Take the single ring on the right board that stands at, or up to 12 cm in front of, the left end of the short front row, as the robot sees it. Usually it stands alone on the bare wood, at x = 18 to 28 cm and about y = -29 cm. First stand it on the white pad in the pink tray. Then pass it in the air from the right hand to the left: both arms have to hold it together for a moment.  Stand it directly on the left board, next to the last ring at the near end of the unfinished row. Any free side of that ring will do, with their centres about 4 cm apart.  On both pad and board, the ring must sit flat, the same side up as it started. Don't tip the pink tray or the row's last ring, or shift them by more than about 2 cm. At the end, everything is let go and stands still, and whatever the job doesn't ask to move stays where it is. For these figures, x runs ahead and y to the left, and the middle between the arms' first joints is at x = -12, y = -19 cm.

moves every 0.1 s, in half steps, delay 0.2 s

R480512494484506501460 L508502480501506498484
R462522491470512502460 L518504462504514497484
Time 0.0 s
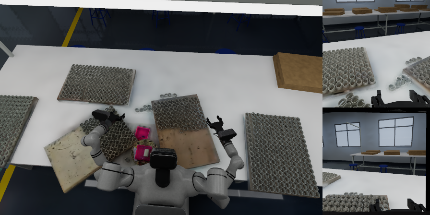C561 R584771384478525594597502522066e570763265 L425773393525558577595501468066e422761294

R452526489465512498464 L520506449502516496490
R456526489465512498483e517498515 L520506449502516496500e485500451
R454526490465512498493e531498532 L520506449502516496500e484498449
R463526488465510493500 L514506451502516496500
R460526490466510496500 L516504452504516497500
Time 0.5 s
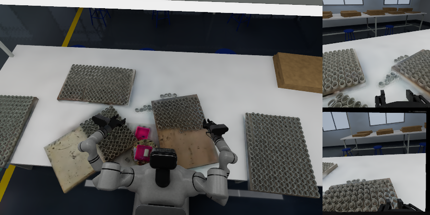C561 R574777381485547587599511511020e569764267 L430774385535556575590500457051e421762288

R454524492466512500500 L517506450502514496500
R451524490466512500500e522482597 L520506449502514496500
R450524492466510500500e525472599 L521506450502516496500e491492457
R463526492466510496500 L520506449502516496500e488490458
R459524492465510498500 L514506451502516496500
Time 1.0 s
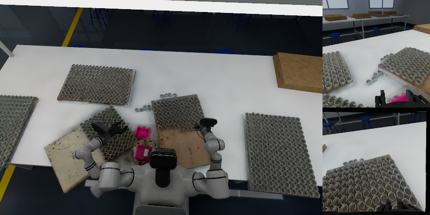C561 R561786377494575565599513494018e573762289 L436775371549552570582500443051e420761278

R453526491465510502500e489462587 L517506450502516496500
R454528492465512502500e492458577 L519504451502516496500
R462530491464510499500 L519504451502516496500
R457528491466510500500 L519506451502516496500e494488468
R457526491470510502500 L517506455502514496500e492488467
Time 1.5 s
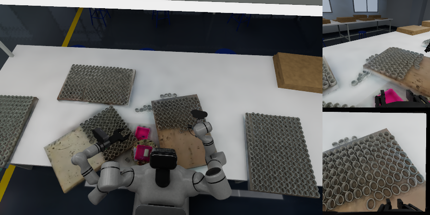C561 R552794374500593537597509478018e571753311 L441776359560549563572500431051e419759270

R462524491474508502500e490462545 L511504461501510498500
R471520494478508502500e503462538 L509502469501508498500
R490508502488504501500 L507502481501506498500
R490506502491502500500 L506502485498506499500
R488510498488504501500 L507502483500506500500
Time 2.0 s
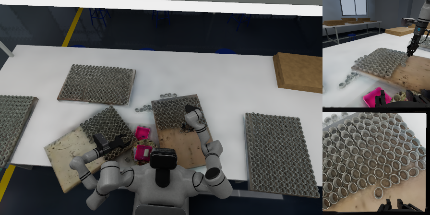C561 R543801372500599515595504468018e566745322 L444777350567547558565501424051e419758264

R487510500490504502500e504478518 L507502483501506498500
R488508498492504503500e507478517 L506502485e493490483
R493506501493502501500 L506502488501504498500e493490483
R491508500491502500500 L502502488
R489508499491502500500 L504500488500504500500
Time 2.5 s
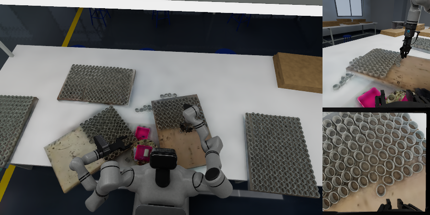C561 R541803371500600506594502465018e565741326 L446777346570546554561500421051e418757262

R491504500 L505500491
R495500502 L503500495
Re510494503
Re510494503
hold
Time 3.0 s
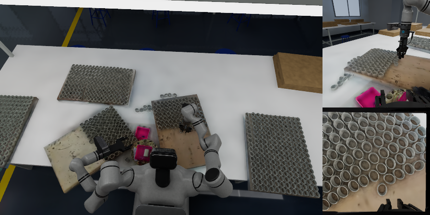C561 R539805371501600500593500463018e563738328 L447777344571545553560501420051e418756261

hold
hold
hold
R499512515
R499524533
R498534530
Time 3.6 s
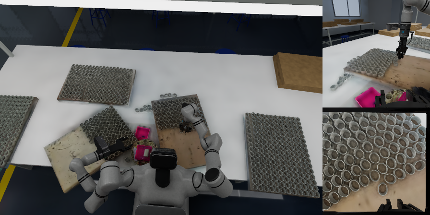C561 R539805372500600500593500464018e564738328 L447777344572545553559500420051e418756261

R498542521
R499542506
R499536502
R500528500
R500524500
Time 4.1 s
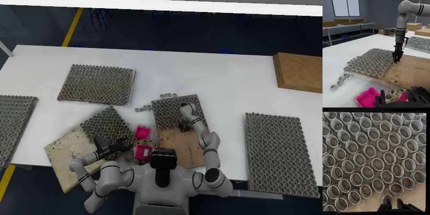C561 R539814377500600500593500463018e561737329 L447777344572545553559500420051e417756261

R500516500
R501510498
R500506500500500500482
R500504500500500500482e507494504
R500500500500500500491e507494504
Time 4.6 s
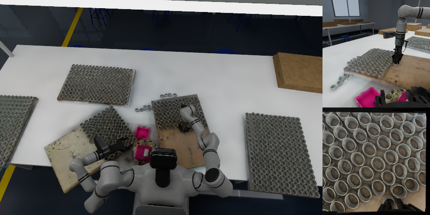C561 R539818376500600500593500463018e560738329 L447777344572545553559500420051e417756261

hold
hold
hold
R502474501
R502446501
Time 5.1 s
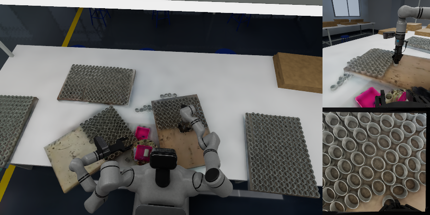C561 R538819376500600500593500463004e561737329 L447777344572545553559500420051e417756261

R489414494
R478396486
R482434491
R494480499
hold
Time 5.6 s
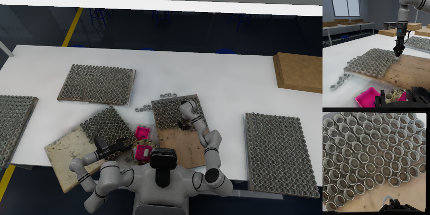C561 R536802375500600500593500463004e562733331 L447777344572545553559500420051e417756261

hold
hold
R474494498501494503497e492496503
R410482487504480505497e464488508
R332470463505460507497e431478512
R279466422504442509497e402470510
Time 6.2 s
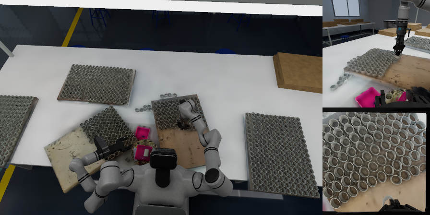C561 R532800374500600501594501466004e559731332 L447777344572545553559500420051e417756261

R276470375503436506497e390466499
R309482338500434500497e389468488
R364498328497440492497e398470479
R419508352497452489497e420476477
R462508404499470493497e453486482
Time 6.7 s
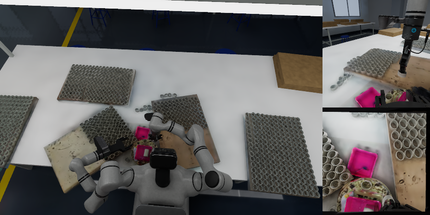C561 R487794351495600502599505509004e539725333 L447777344572545553559500420051e417756261

R488504462499488497497e481496493
R497502492
hold
hold
hold
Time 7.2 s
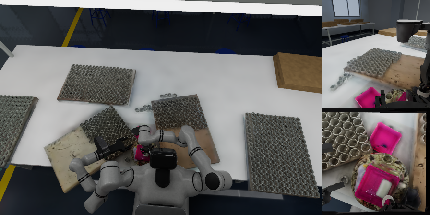C561 R477795331500600500595500531004e528722329 L447777344572545553559500420051e417756261

hold
R493516514
R485528524
R488524519
R495522506e497484505
R498526504e501482507
R497520505
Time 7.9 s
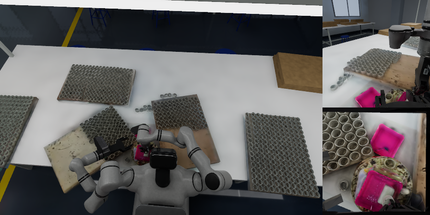C561 R474800334500600500595500531004e526722329 L447777344572545553559500420051e417756261

R497516505
R499516502
R502514501
R502514501e499482506
R502514501e499480506
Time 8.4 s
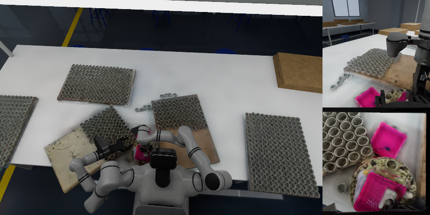C561 R474804335500600500595500531004e526720329 L447777344572545553559500420051e417756261

R498510504
R501508503500500500515
R501504498500500500515
R501502498501500498512
hold
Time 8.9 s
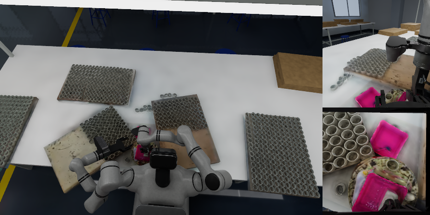C561 R474807335500600500595500531010e526719330 L447777344572545553559500420051e417756261

hold
hold
hold
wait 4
R500500500500500500482
R500500500500500500482
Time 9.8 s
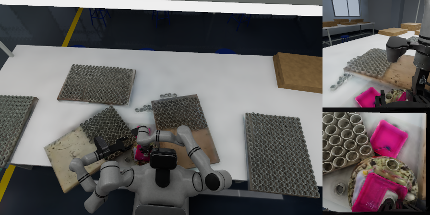C561 R474807335500600500595500531017e526719329 L447777344572545553559500420051e417756261

R500500500500500500491
hold
hold
hold
R502472505500490500497
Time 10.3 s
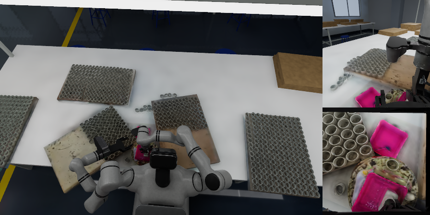C561 R474807335500600500595500531004e526718330 L447777344572545553559500420051e418756261

R503442511500482500497
R505434530501480503497 L526502498
R512442542501480503497 L550502494
R517454554500482500497e513456514 L562504498
R516464560500482500497e506460510 L559506504e536502478
R508478540502492501497 L537504503e512494477
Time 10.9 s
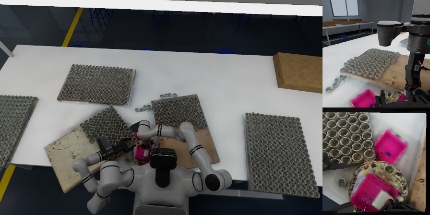C561 R476795340500600500588500548004e528712332 L453778343572546552559501419051e421757259

R508488533502494501497 L524506506
R510490537499488502497 L529508508
R513490540499490502497 L535506507
R506492523 L521504507e496490482
R500496509 L518506509e483484480
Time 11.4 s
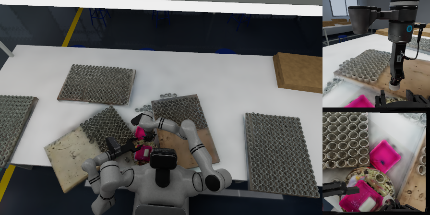C561 R480791351500600500581499558004e529707333 L464780343572546552559500419051e427758256

R497498501 L512508508
L512508508
R496498498 L512506508
R496498498 L513504509e480488490
R496498498 L513502509e474486489
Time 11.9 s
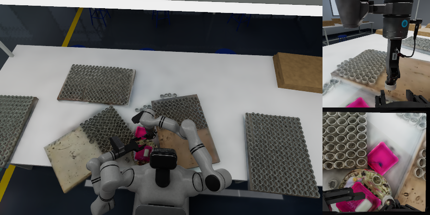C561 R481791354500600500581500559004e529706333 L468781345572546553559500419051e427756254

L505506507
Re498488499 L506504505
Re498488499 L504500505
L503498504e488494496
L500498504e488494496
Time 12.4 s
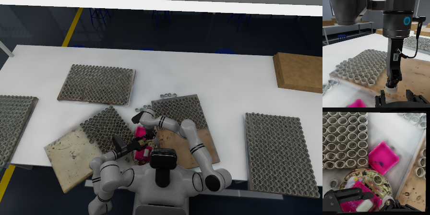C561 R480790353500600500581500559004e529705333 L471783346572546553559500419051e425755253

hold
hold
hold
hold
hold
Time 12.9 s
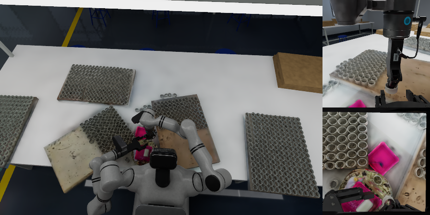C561 R480790353500600500581500559004e529705333 L471782347572546553559500419051e424755253

L517504511500500500494
L528508519500500500494
L529506522
L517504515e482496504
L514504512e475490501
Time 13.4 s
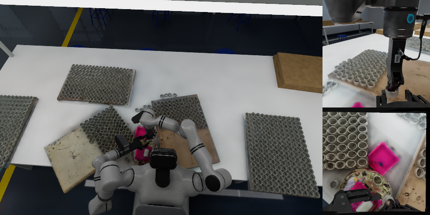C561 R480790353500600500581500559004e529705333 L474784349572546553559500419046e424756254

L507510508
L510510507
L509508509
L508506506e482494504
L508506506e477492501
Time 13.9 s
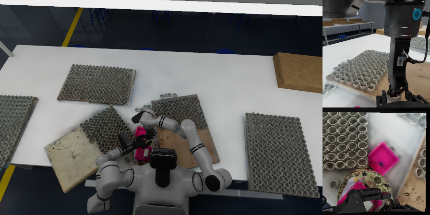C561 R480790353500600500581500559004e529705333 L478785352572546553559501419046e422756255

L503510506
L503508506
L503506504500500500460
L502502501500500500460
L500500500500500500466
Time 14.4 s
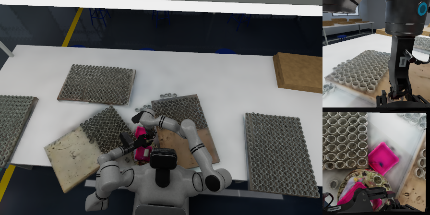C561 R480790353500600500581500559004e529705333 L480786353572545553559501419040e420755256

L500502500500500500466
L500502500500500500466
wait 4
R500500500500500500514
R500500500500500500511
R500500500500500500508
hold
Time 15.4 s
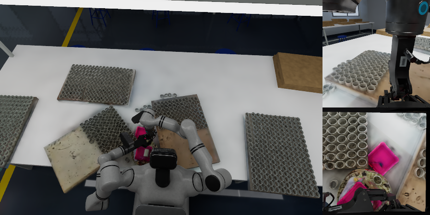C561 R480790354500600500581500559009e529704333 L480786353572545553559500419034e420755257

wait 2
R500474500
R500448500
R514422512500500500526
R529408522500500500526
R521440520503500499517
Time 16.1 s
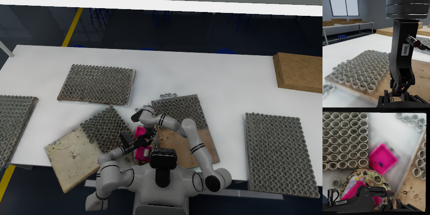C561 R481783354500600500580500559018e529701334 L480786353572545553559500419034e420755257

R507478508
hold
hold
hold
L489504503498496499490e500500500
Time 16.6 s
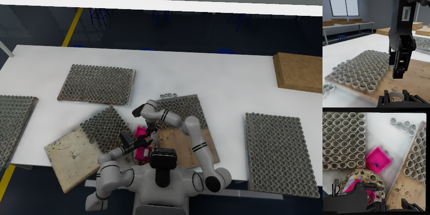C561 R484774356500600501580500560039e531695334 L480786353572545553559500419034e420755256

L458518516496488498490e500498496
L410534530495476497490e502496492
L364546540493464496490e502494488
L326552536493452496490e504492484
L292552523495444497490e505490478
L266550500496438498490e505490478
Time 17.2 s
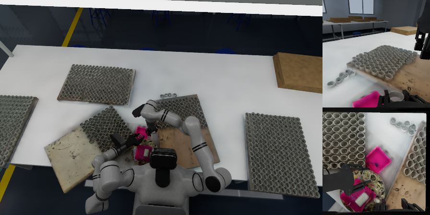C561 R484774356500600501580500560039e531695334 L458794360561546565574497433034e421754254

L253540476500434500490e505490478
L256530450502434501490e506490480
L275522431503440504490e504490484
L309512421503448504490e503492486
L357504428503458504490e502492488
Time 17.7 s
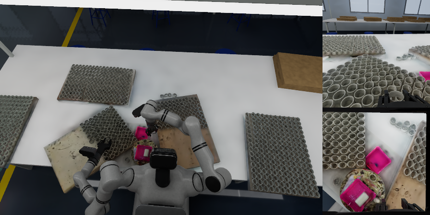C561 R484774356500600501580499560039e531695334 L398805355517547587598498482034e422752249

L416502454503474504490e503494490
L467500481502490501490e499498497
L490498497
L496498500
hold
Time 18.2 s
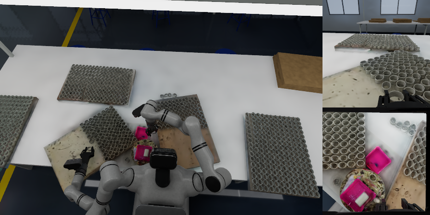C561 R484774356500600501580499560039e531695334 L373806342493545589600500507034e423751247

hold
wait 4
L499508520
L499516533
L500516530
L502520519
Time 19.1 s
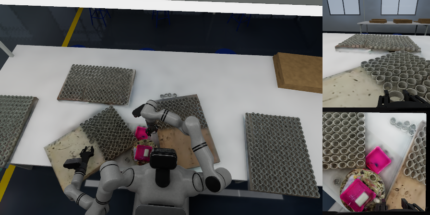C561 R484774356500600501580499560039e531695334 L372807345493545589600500508034e422751248

L501524512
L502522510
L500516509
L500514509
L500510504
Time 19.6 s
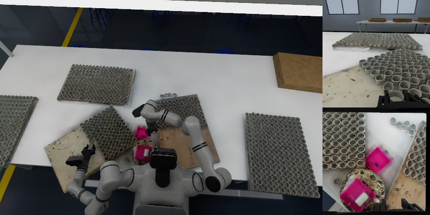C561 R484774356500600501580499560039e531695334 L372812349494545589600500507034e421753253

L501510503
L500512500e494498499
L502514501e494498499
L498510499
L498504499
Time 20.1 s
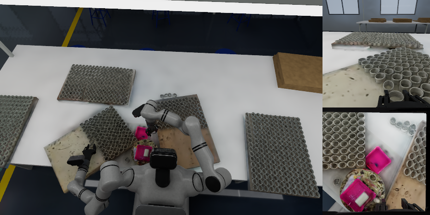C561 R484774356500600501580499560039e531695334 L372814350494545589600500507034e420754254

hold
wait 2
L500502500500500500514
L500502500500500500510
L500500500498500499508
hold
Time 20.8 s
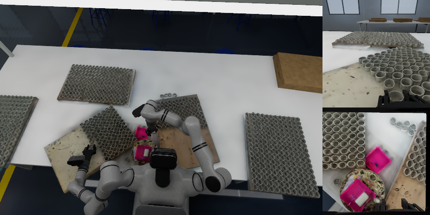C561 R484774356500600501580499560039e531695334 L372815349493545589600500508039e419754254

hold
hold
L502476479
L503448459
L502428436499500502522
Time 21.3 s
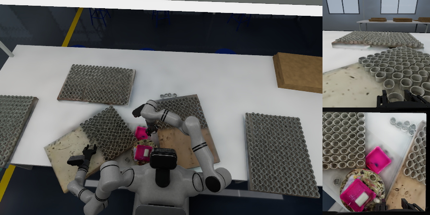C561 R484774356500600501580499560039e531695334 L372815350493545589600500507043e419754254

L506422422499500502522
L502452449500500500514
L498486481
hold
hold
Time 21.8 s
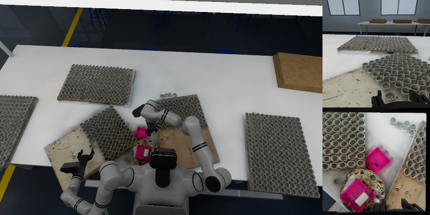C561 R484774356500600501580499560039e531695334 L372800336493545589600501508064e424746241

hold
hold
hold
hold
hold
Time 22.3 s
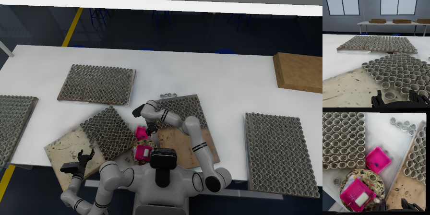C561 R484774356500600501580499560039e531695334 L373800336493545589600500507064e424746241

hold
hold
hold
hold
hold
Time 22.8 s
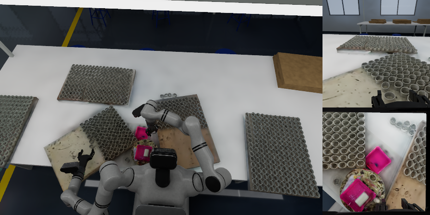C561 R484774356500600501580499560039e531695334 L373800336493545589600500507064e424746241

hold
hold
hold
hold
hold
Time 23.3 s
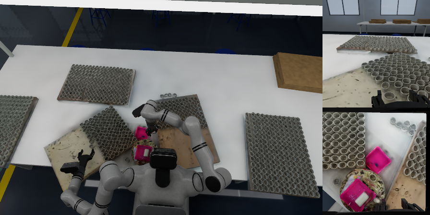C561 R484774356500600501580499560039e531695334 L373800336493545589600500507064e424746241

done
